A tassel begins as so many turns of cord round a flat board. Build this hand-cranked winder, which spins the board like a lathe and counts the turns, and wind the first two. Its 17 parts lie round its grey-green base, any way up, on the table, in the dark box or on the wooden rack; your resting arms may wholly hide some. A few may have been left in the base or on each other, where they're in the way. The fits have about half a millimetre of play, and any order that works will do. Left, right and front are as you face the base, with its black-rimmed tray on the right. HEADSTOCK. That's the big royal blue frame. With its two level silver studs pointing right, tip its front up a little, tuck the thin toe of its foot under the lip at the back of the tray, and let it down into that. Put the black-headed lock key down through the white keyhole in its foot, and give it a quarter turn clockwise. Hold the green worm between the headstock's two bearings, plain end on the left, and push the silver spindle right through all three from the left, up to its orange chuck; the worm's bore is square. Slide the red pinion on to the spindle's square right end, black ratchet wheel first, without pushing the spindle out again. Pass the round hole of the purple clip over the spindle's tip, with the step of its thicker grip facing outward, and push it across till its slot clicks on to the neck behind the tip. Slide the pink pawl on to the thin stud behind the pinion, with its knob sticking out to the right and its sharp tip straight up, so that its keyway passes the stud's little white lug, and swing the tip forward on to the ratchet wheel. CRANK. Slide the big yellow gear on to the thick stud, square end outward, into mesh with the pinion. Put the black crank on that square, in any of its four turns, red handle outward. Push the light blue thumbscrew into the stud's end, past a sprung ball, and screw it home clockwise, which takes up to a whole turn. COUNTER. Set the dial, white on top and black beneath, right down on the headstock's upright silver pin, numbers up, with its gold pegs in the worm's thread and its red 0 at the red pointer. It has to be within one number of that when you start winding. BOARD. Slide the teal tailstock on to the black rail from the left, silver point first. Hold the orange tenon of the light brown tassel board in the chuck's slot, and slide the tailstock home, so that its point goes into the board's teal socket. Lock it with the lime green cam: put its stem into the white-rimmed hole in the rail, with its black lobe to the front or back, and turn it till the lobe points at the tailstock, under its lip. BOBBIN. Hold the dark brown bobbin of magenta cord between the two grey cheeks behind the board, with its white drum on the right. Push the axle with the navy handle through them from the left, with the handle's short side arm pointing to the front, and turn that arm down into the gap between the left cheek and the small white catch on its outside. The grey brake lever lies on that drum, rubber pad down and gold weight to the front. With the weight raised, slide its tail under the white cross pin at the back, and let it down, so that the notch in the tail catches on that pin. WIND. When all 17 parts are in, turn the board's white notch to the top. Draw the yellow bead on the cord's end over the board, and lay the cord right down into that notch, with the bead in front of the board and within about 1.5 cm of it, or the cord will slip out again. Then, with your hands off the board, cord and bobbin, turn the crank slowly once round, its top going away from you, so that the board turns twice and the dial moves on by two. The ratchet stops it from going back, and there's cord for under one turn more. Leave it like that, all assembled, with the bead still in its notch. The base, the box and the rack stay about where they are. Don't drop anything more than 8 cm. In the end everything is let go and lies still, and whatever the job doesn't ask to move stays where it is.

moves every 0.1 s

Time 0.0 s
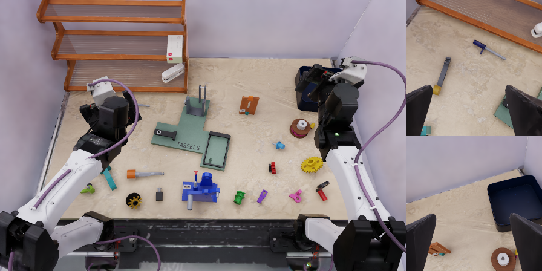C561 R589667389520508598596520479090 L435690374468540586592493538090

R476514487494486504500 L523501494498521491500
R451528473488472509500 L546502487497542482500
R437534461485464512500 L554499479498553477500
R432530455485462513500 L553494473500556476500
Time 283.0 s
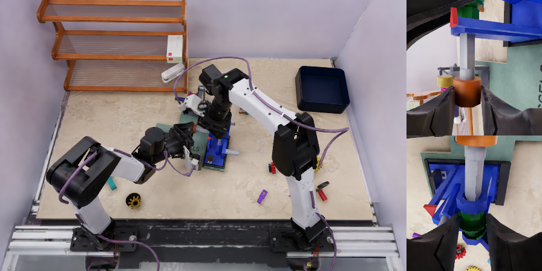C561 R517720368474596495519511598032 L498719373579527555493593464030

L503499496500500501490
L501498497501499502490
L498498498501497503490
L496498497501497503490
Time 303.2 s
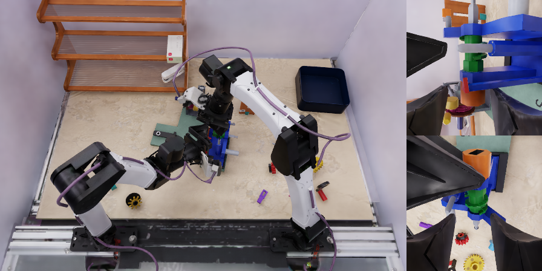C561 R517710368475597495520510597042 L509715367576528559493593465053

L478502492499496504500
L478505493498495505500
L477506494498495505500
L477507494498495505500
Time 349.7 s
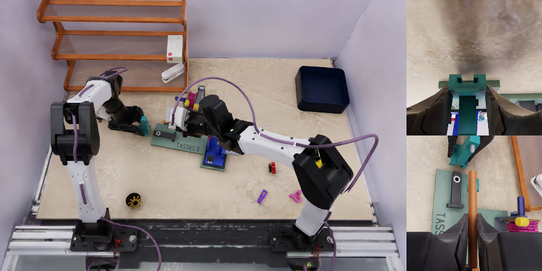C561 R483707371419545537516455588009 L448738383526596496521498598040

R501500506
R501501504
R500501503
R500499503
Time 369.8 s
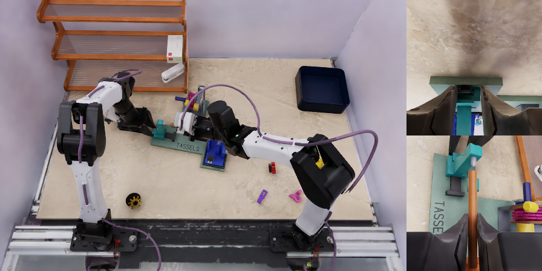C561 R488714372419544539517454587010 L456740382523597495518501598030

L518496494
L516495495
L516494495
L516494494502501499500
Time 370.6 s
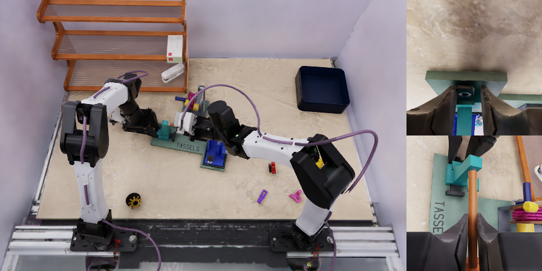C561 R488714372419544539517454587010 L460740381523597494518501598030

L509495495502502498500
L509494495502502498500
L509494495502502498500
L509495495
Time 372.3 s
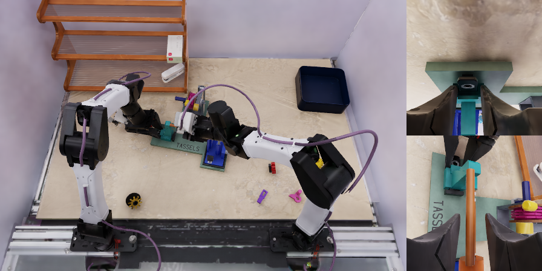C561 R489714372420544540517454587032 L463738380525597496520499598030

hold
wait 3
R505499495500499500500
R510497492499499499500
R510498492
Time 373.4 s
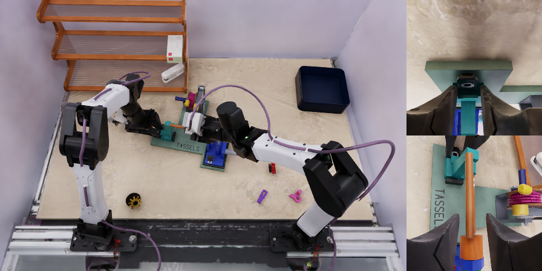C561 R495710370420544541520454587033 L463738380525597496520499598030

R506493492
R504503492499497498500
R504504492499497498500
R504503493
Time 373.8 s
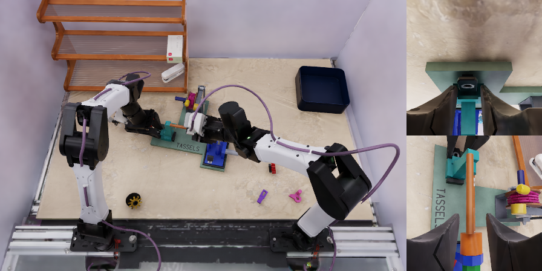C561 R496710369420544540518454587033 L463739380524597496520499598030

R503499496
R501495499
R500494501
R500496501
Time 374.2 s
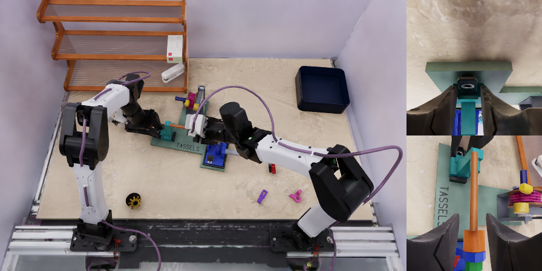C561 R496710368419545539516454587033 L463739380524597496520499598030

R500498501
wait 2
L503500500
L505500499
L507500499
L507500499
L507500499
L507500499
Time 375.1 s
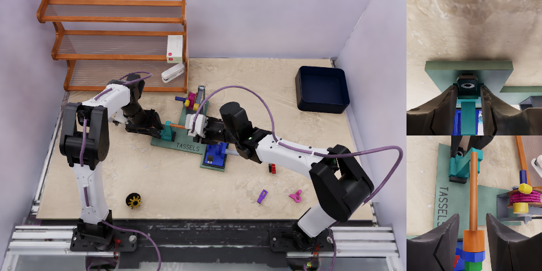C561 R496710368419545539516454587033 L463739380524597496520499598030

L505500499
L505500499
L504500500
L504500499
L504500500
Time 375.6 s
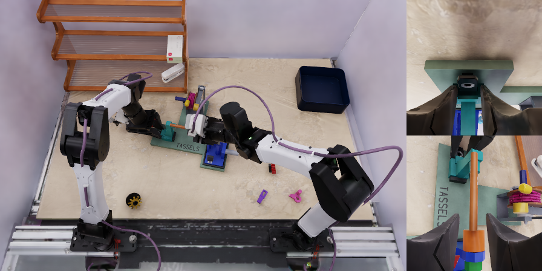C561 R496710368419545539516454587033 L464739380524597496519499598030

L503500500
L503500500
L503499500
L503499500
L503499500
L503499500
L503499500
L503499500
L503499500
L503499500
L503499499
L502499499
L502499499
L502499499
L502499499
L502499499
L502499499
L502499499
L502500499
L502500499
L502500499
L502499499
L502500499
L502500499
hold
L502500499
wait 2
L494495498499501499500
L488492498498502499500
L487491499
L483479502
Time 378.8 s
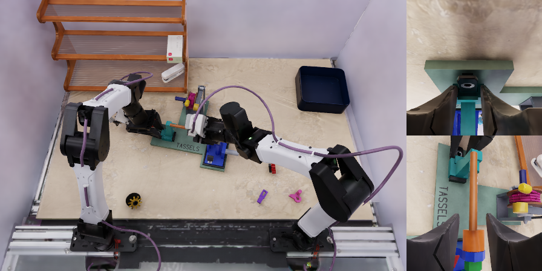C561 R496710368419545539516454587033 L464738380524597496520500598030

L479466505500501499500
L479468506
L479477505
L476490502501500504500
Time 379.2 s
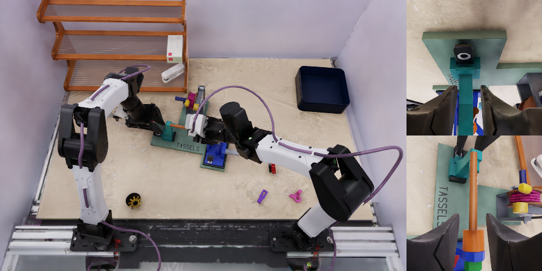C561 R496710368419545539516454587033 L466730380530595495521498598030

L474499502499499506500
L473502504500499507500
L473502505500499507500
L474502506501499507500
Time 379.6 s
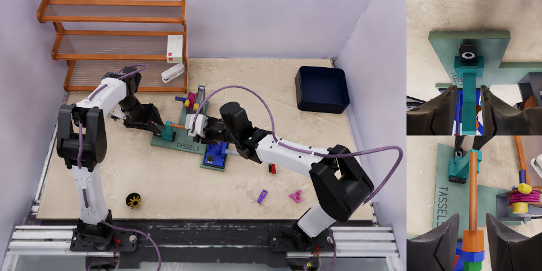C561 R496710368419544539517454587033 L463729380530595495521499598030

L479503506501499507500
L488504503501500506500
L495504500500501504500
L499504499
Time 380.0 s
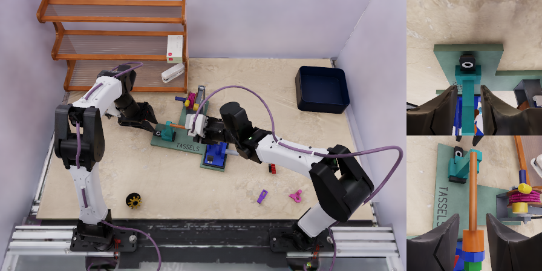C561 R496710368419544539517454587033 L459729381525597496520499598030

L501503500
L502502500
L502502500
L502502500
L501502500
L501502500
L501502500
L501502500
L501502500
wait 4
R508492495498500498500 L484499482500496500500
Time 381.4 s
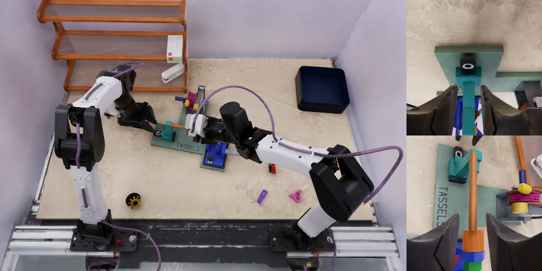C561 R496709368419544539517454587033 L458730381524597496521499598030

R517484489495500496500 L467497464500493501500
R537487479495496484514 L453493445500490502507
R553496470496491472514 L444480444503488503507
R569517463495488460534 L444476448506490504509
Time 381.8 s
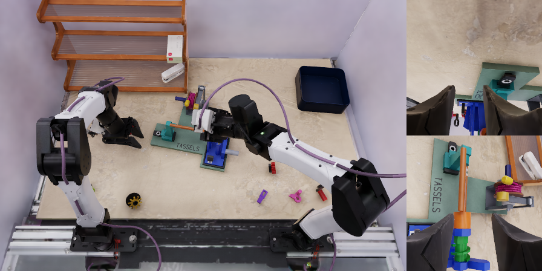C561 R505699365423549540511449586049 L445730365524597494509504600036

R579538457493486453524 L446481445505492504500
R586553455485488452517 L447488439502493504507
R590556453479491454500 L447491433499494504500
R588550458469496461500 L448490431498495504507
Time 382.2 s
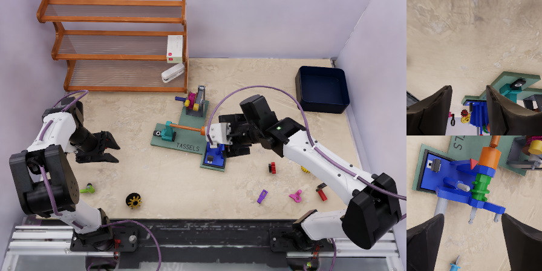C561 R526706357444577530487456589069 L428725349523597502495499600043

R585544461462500467500 L450490428498496504500
R578540467454506474500 L450491431498493504506
R572542468447510479500 L451492434498489504500
R565542465442513483500 L469495453497494503500
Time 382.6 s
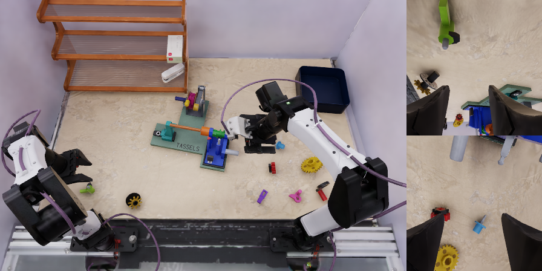C561 R549714357466594507491489599069 L410722332518598507478497597049

R560535463441515487500 L488499469496500501500
R554533470445516492500 L504501483496506500500
R550532478448517494500 L508501488497506499500
R532522476460512498500 L507501489497504499500
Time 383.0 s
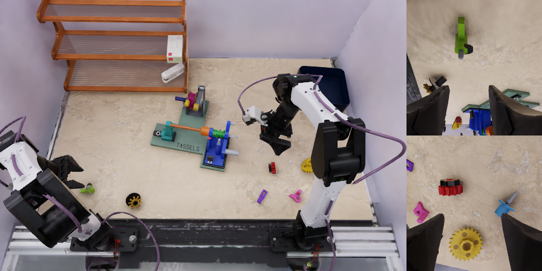C561 R567725360473593476513528595069 L407721328517598507478497597049

R514511472471506500500 L507501490497504499500
R500499465480500501500 L506501491497503500500
R494493467484498502500 L504500494
R494494471485498502500 L502499497
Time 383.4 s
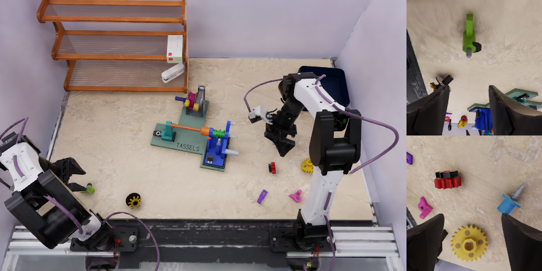C561 R570727359472591469517537591069 L409722326518598504481500598049

R495494472486498502500
R495495474487499502500
R497496478488499502500
R498498482490500501500
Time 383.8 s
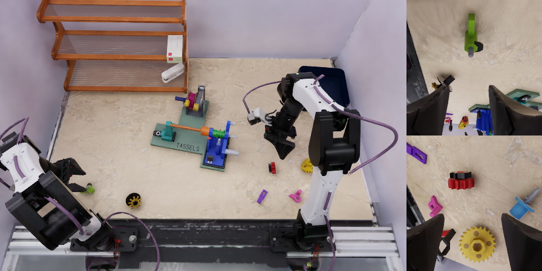C561 R569726355471588463515543589069 L409721326517598503481500598049

R500500487492500500500
R501501492495500500500
R501502496
R501502499
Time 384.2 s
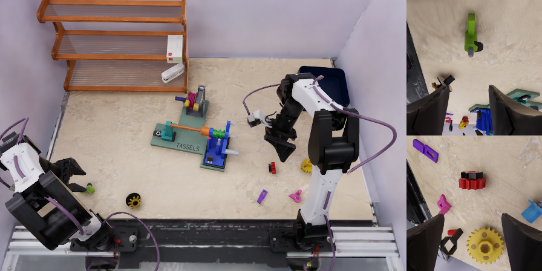C561 R569726352471586458515548587069 L409721326517598503481500598049

hold
hold
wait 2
L495511505502501501483
L492520507503502502483
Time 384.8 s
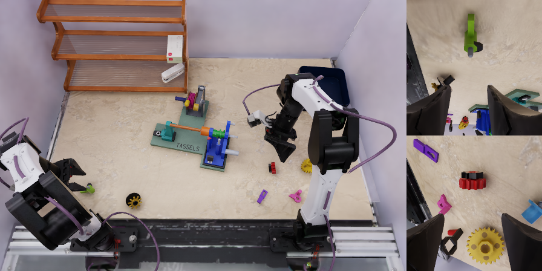C561 R569726352471586457515548587069 L408722326517599504481500598040

L490526509503503503487
L491522508503503503500
L492519506503503502500
L495517504502502502500
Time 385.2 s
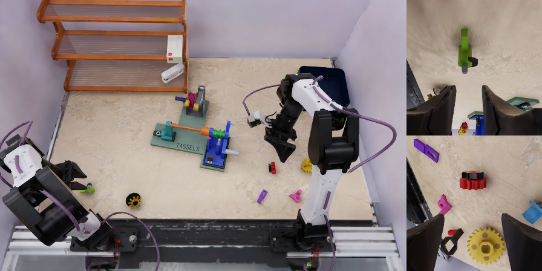C561 R569726352471585457515548586069 L407728327516599505482498598033

L497518501
L498517500500502500500
L498514500
L498513500500502500500
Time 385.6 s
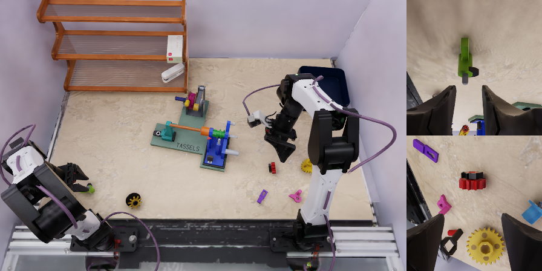C561 R569726352471586457515548587069 L407732327516599504483498598033

L499512499499501499500
L500512498
L501511497
L500509498
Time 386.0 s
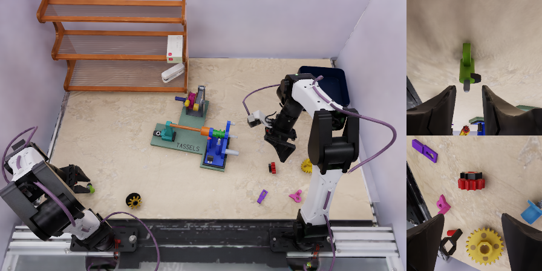C561 R569726352471586458515548587069 L408734326517598503483500598033

L499506499
L498504500
L498504500
L499504499
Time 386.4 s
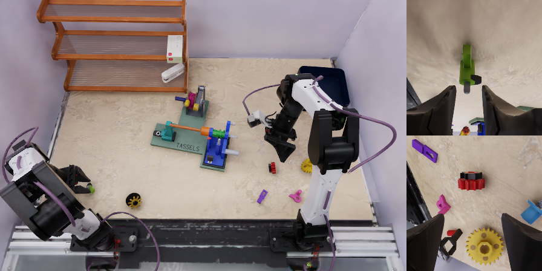C561 R569726352471586458515548587069 L408735327517598504483499598033

L499504499
L499503499
L499502499
hold
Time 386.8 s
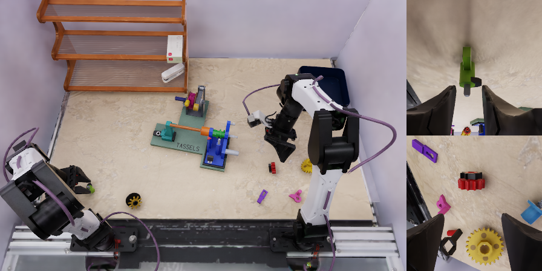C561 R569726352471586458515548587069 L408735327517598503484499599033

hold
hold
hold
L500500500499500499467
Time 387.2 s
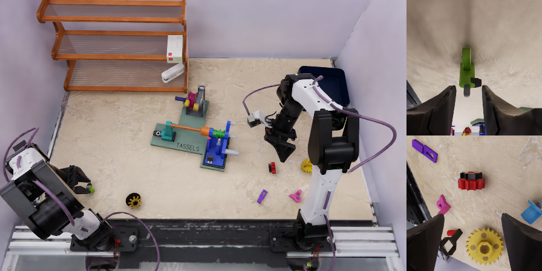C561 R569726352471586458515548587069 L408735327517598503484499599027

L500500500499500499467
L500500500500500499478
L500500500500500500494
L500500500500500500494
L500500500500500500494
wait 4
L502487498499500499494
L504475496498500498494
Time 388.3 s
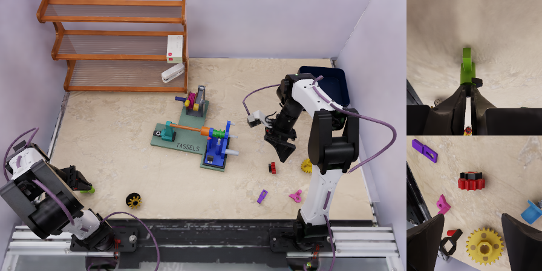C561 R569726352471586458515548587069 L408735326518598502485500599007

L504463502504506502494
L501454509512513506494
L498463522525525515494
L498475532534535522494
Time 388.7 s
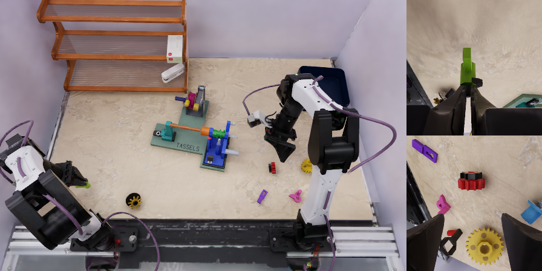C561 R569726352471586458515548587069 L407726328511599511496490599007

L503486536538540523494
L506493537540542523494
L506493537540542523494
L506490539542543524494
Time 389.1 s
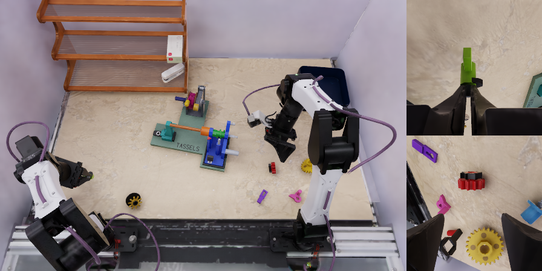C561 R569726352471586458515548587069 L410726334502592539536463586007

L507487541543543525494
L508484542544544526494
L509482542545545527494
L510480542546545528494
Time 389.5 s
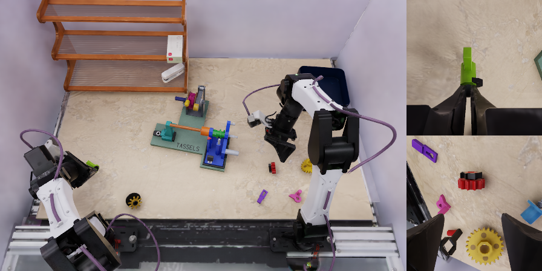C561 R569726352471586458515548587069 L414727341505576565570451551007

L510478541547546529494
L510475540548545529494
L510473539549545530494
L510473537550545531494
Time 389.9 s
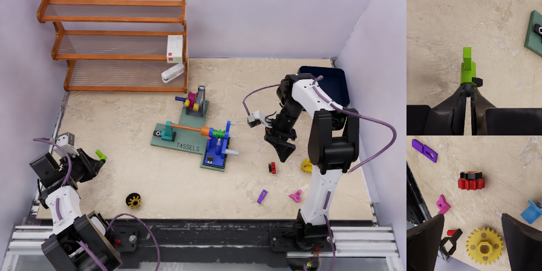C561 R569726352471586458515548587069 L418727348522553582590457503007

L512477532548544529494
L514479527547544528494
L511481527545541527494
L508483527543538527494
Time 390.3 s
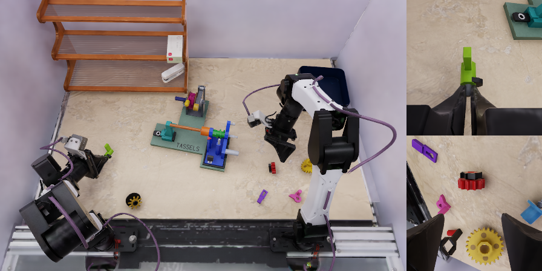C561 R569726352471586458515548587069 L421730354545533583589477460007

L507497520534529519494
L506507515526521512494
L503500512520514509494
L501490511517510507494
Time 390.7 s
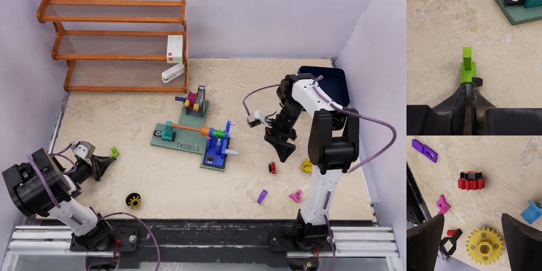C561 R569726352471586458515548587069 L423737356556526579583489445007

L499479510517507507494
L500481508513506505494
L502483506511506503494
L504486503508506502494
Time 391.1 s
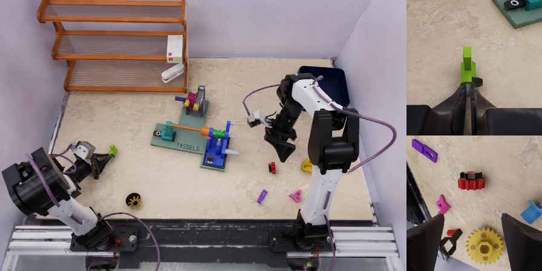C561 R569726352471586458515548587069 L422735357557522579581497442007

L503487503507505501494
L502490503505503501494
L500492503504502501494
L499494503
